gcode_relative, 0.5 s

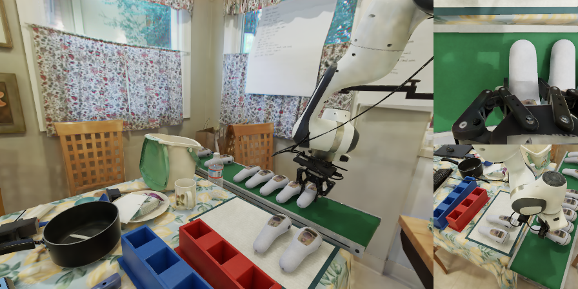R 415 -310 70, 12 -4 -99, 91 -39 13, 50. Camera 456 521 471, 39 -88 -27, -91 -41 4

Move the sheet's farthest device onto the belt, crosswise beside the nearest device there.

G91 G1 X0.7 Y0.1 Z-8.4 A0.1 B0.0 C-0.7 S10.0
